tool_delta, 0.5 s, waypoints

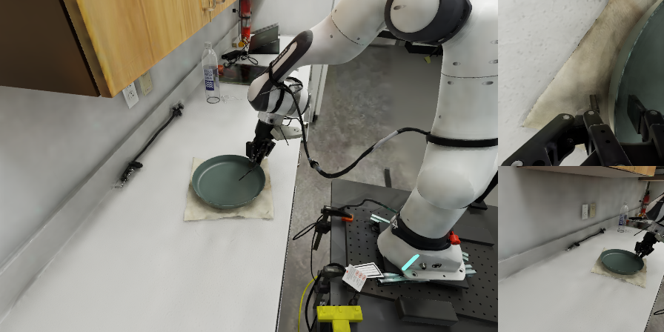R 20 646 741, -29 92 -27, -68 -39 -62, 33. Camera 870, 0 66 75, 100 0 0

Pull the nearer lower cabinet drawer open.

R504477443499495508499
